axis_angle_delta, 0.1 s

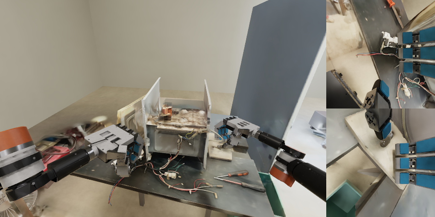R 774 -303 34, -4 21 -98, -100 -2 3, 24, tips -99 -67 135, -94 -103 131, -68 -119 127, -42 -133 123. L 534 129 115, 5 9 -99, 100 -2 5, 39, tips -100 64 136, -101 118 137, -73 132 134, -43 140 126. Base. Camera 117 0 544, 90 1 -43, 1 -100 1

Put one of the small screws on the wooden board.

right position: 0.0 0.1 0.0; gripper: 2.7; thumb: 0.0 -0.1 -0.1; index: 0.0 0.0 0.0; middle: 0.0 0.0 0.0; ring: 0.0 0.0 0.0
left position: 0.0 0.0 0.0; gripper: 4.1; thumb: 0.0 0.0 0.0; index: 0.0 0.0 0.0; middle: 0.0 0.0 0.0; ring: 0.0 0.0 0.0
base: 0.0 0.0 0.0
